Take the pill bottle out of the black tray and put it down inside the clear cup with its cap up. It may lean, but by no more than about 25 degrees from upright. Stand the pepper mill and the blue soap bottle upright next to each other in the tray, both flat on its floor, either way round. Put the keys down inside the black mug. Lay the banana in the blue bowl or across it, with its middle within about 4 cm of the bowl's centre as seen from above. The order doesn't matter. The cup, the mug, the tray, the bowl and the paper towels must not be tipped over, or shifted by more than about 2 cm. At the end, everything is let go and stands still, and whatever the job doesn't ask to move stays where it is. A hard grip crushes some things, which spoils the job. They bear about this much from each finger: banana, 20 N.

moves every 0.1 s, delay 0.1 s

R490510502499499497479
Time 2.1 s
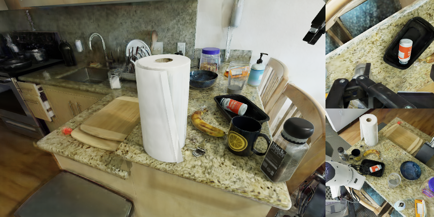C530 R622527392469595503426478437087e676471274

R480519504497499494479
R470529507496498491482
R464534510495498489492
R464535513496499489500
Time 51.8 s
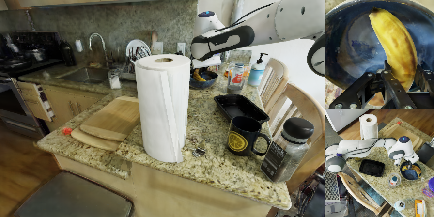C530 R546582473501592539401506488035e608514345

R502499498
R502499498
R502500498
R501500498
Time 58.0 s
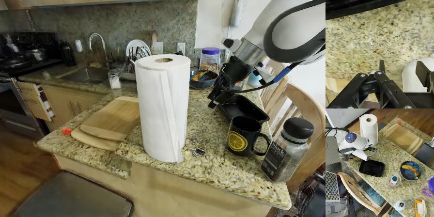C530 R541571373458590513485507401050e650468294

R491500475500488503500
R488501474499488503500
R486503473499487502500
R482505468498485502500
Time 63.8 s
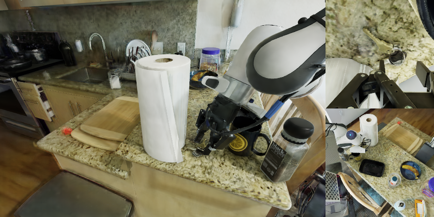C530 R527590337462591486532499405050e639469296

R494511503
R494508503
R494506503
R494505503
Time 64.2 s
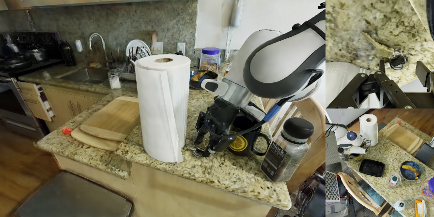C530 R527592337462591486532499405050e638470297

R494504503
R495504503
R496503502
R496502501
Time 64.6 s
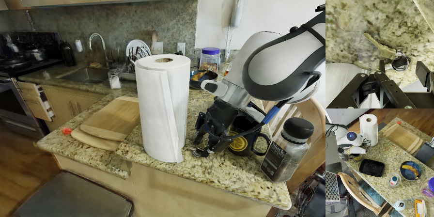C530 R527593338461591487531500405050e637470297

R496500500
R497498500
R497498500
R498498501
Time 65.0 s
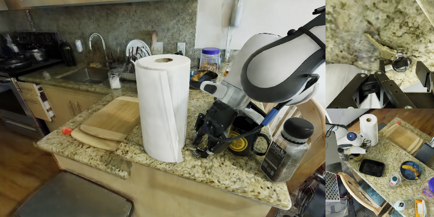C530 R526593338461591488531500405050e636470297

hold
hold
hold
hold
R501500500500500499461
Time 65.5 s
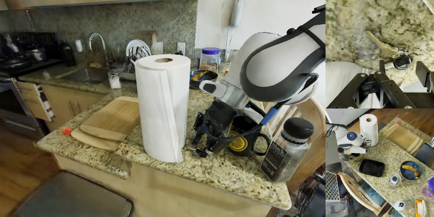C530 R526593338461591488531500405050e636470297

R501500500500500499461
R501500499500500499464
R501500499500500499474
R501500500500500499483
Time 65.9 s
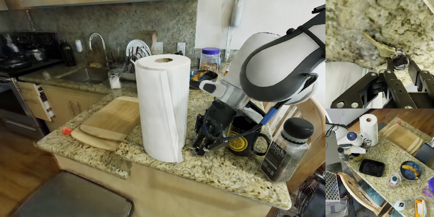C530 R526593338461591488531500405028e636470297

R501500500500500499484
R501500500500500499484
hold
hold
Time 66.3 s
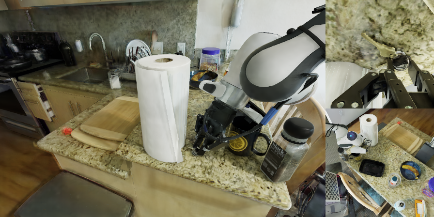C530 R526593338461591488531500405028e636470297

hold
hold
hold
hold
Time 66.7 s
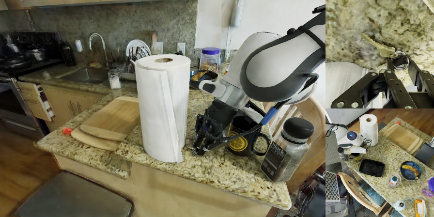C530 R526593338462592488531500405028e636470297

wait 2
R507491507
R514481514500501501490
R517478527
R518477537
R517479544500501503490
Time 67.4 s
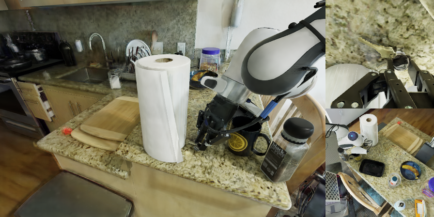C530 R528590343462592488530500405028e638470297

R512485533
R506493533
R500498533
R497501536500499501490
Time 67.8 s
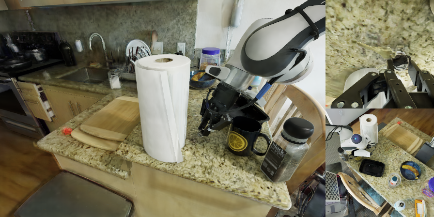C530 R533587354461591489528500404028e639470299

R495502530
R493505528
R492506524
R491507522
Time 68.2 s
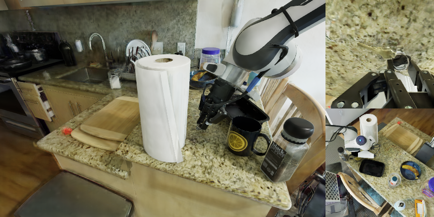C530 R533587363461591489527500404027e636471302

R492506520500499501490
R492505518
R493505514
R494505511
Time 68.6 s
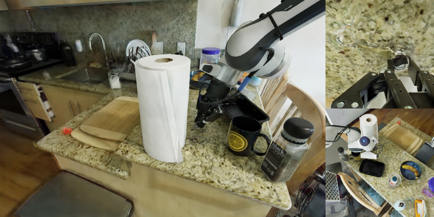C530 R531589368462592489527500404027e633473305

R494506509
R494506508
R494505507
R494503505
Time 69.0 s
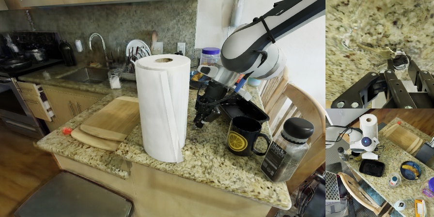C530 R531592370463592489527500404027e630474306

R495501504
R495499502
R495498502
R495498501
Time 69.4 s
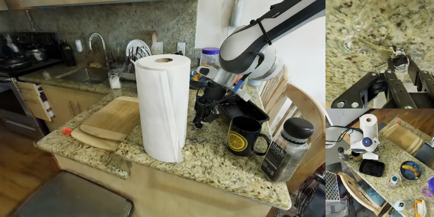C530 R531593371463592489527500404027e629474307

R495498501
R496498501
R497499501
R498499500
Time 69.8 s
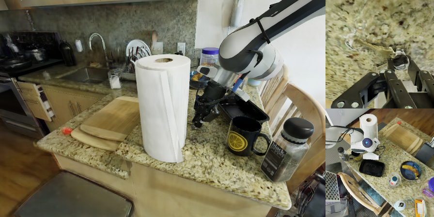C530 R530592371461591489528500404027e629474307

hold
hold
hold
hold
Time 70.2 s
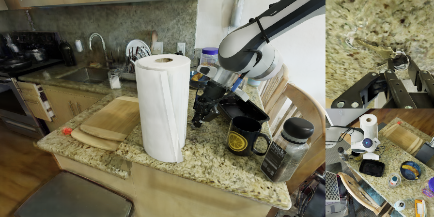C530 R530592371460591489528500404027e629474307

R501500500500500499519
R501500500500500499519
R501500500500500499519
R501501500500500499511
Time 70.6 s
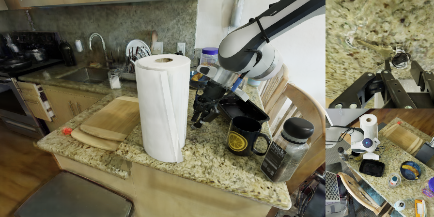C530 R529592371460591489528500404040e629474307

hold
hold
hold
hold
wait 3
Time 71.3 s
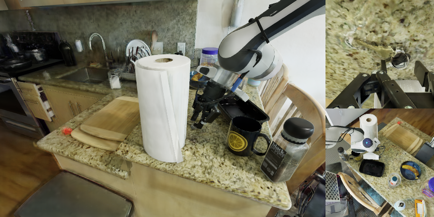C530 R530592371461591488528500404046e629474307

hold
hold
hold
hold
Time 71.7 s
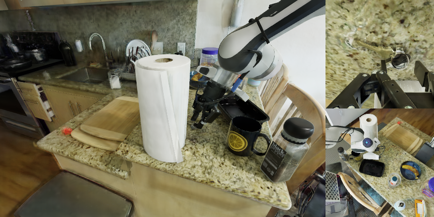C530 R530592371461591488528500404046e629474307

hold
R500487500500499500500
R500474500499497501500
R502468504499490501500
R506467506499483501500
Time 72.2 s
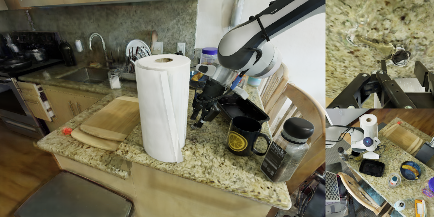C530 R529590371462592487530499405046e630474308

R509473510501477499500
R510480513502474498500
R508486513503472498500
R505492514503471497500
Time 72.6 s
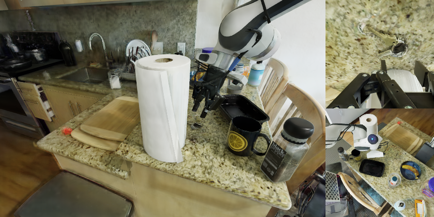C530 R532582374467592480548498413046e631474309

R502497514504471497500
R500499514505471497500
R498501513506471497500
R497501513506471497500
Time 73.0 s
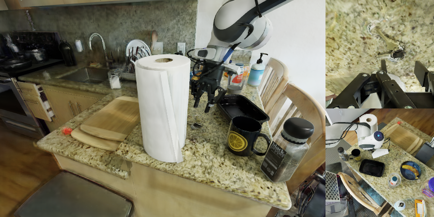C530 R535580378478594476570498429046e628476312

R496502513506471497500
R495502514506471498500
R494505514506472498500
R494507513506472499500
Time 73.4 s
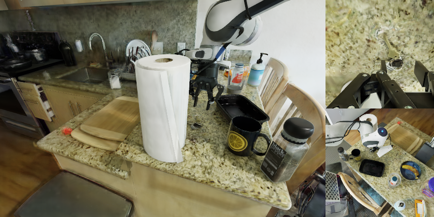C530 R536580382489597478586498450046e624479315

R493512511506474499500
R493516510505475500500
R493520506504479501500
R493521503503483501500
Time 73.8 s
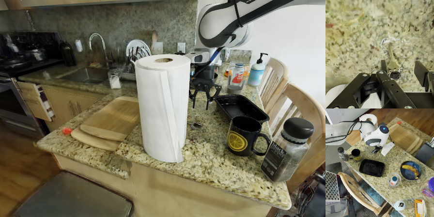C530 R537584385497598482596498471046e620481317

R492520502502487502500
R491516502502491503500
R491513501502493503500
R491511501501495504500
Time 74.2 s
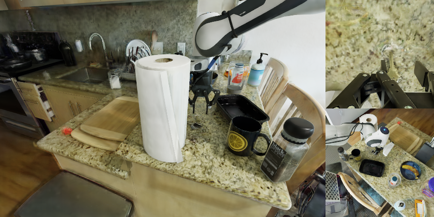C530 R537590386500599483598497481046e618483319

R492510500501496504500
R492510499501497504500
R492511499501497504500
R493510498500497504500
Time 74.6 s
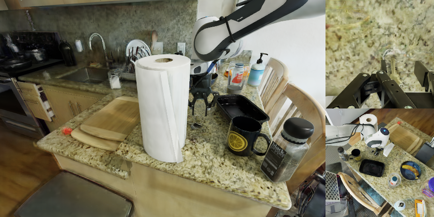C530 R537592387500599484598497482046e617484319

R493507497500497504500
R494504497500497504500
R493502496500498504500
R493501496500498504500
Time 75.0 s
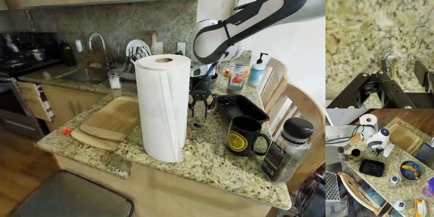C530 R537594387501599484598496483046e616485320

R493501496500498504500
R494501496500498504500
R496501496500499503500
R498501496
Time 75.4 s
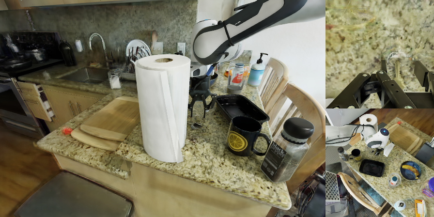C530 R535595387499599485599499485046e616485320

R500499496
R501498497
R501498497
R501498498
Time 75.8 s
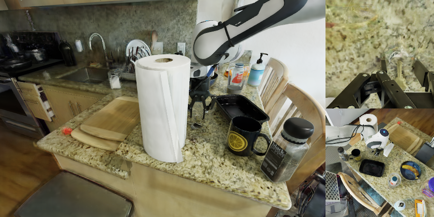C530 R534595387498599485599500485046e617485320

R501498499
hold
hold
hold
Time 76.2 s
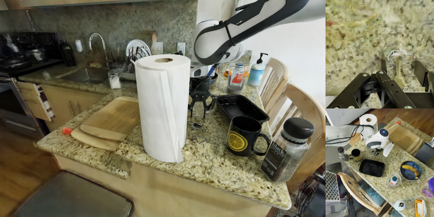C530 R535595386497599484599500484046e617484319

hold
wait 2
R500500500500500500460
R500500500500500500460
R500500500500500500460
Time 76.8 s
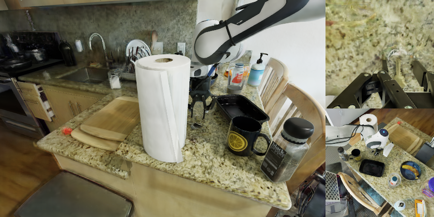C530 R535594386497599484599500484038e617484319

R500500500500500500467
R500501500500500500476
R500501500500500499485
R500501500500500499490
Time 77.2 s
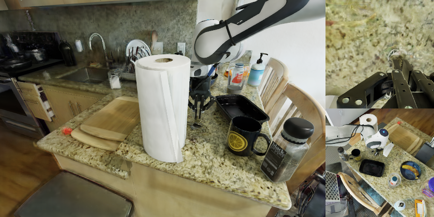C530 R535594386497599485599500484010e617484319

R500501500500500499490
R500501500500500499490
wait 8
R501487499501502499490
R502474499502505499490
R507462495505513499490
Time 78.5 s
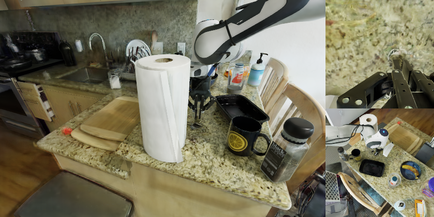C530 R535594386497599484599500484010e618484319

R512452491507519498490
R520450485509523497490
R528453478509525496490
R533459473509527495490
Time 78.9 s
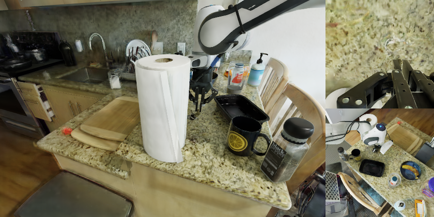C530 R535583384498600491594499467010e622480314

R536464470509527495490
R537468469509527495490
R538470468509527494490
R538472467508527494490
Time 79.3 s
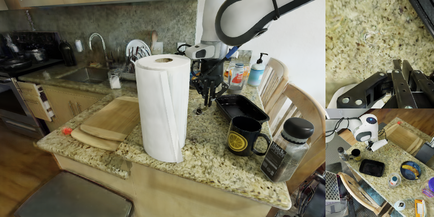C530 R542573376503600499582497443010e631473306

R538472467508527493490
R536473466508527493490
R534473466508527492490
R531473466507527492490
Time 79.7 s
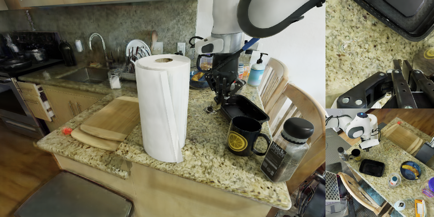C530 R551566367512599504563495423010e640470299

R529473466507526491490
R526472468506526490490
R523471469506526490490
R517468472505526490490
